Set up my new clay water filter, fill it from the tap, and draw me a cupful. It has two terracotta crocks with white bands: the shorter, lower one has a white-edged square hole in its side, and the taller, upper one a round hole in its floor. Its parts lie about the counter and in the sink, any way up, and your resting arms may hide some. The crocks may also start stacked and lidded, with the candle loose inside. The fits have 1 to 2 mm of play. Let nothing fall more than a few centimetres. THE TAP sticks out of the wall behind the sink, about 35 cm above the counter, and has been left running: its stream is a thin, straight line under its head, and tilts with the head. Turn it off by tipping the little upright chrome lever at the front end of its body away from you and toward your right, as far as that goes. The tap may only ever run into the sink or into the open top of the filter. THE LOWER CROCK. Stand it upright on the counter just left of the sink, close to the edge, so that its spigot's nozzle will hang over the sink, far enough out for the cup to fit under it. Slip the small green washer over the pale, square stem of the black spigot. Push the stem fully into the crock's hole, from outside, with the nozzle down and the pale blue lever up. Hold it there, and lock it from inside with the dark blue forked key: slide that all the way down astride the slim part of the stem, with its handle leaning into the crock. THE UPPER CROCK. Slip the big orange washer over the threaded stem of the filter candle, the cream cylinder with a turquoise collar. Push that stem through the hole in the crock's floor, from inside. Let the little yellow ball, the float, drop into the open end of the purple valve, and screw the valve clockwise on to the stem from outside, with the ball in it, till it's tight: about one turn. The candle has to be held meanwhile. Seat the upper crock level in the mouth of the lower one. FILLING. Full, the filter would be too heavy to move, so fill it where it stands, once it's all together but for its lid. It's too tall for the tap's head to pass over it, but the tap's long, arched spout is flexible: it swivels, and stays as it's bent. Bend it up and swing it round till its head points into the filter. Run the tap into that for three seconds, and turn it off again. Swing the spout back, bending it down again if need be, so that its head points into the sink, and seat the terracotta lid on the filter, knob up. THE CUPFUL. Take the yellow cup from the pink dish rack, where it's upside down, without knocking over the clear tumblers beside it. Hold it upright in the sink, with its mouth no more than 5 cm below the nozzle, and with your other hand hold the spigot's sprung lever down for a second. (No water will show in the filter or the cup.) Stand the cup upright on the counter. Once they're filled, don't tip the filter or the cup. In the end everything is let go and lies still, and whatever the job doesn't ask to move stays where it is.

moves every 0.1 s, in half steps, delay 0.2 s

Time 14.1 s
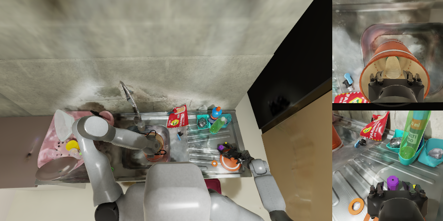C562 R606803334456570557579500561053e632710209 L480793334498597525400499494064e423653313

R502500501500500500489 L498506499500500500474e486516503
R502502501500500500489 L501502498498500499482
R502502501500500500489 L501500498498500499491
R501500498 L501500498500500500491
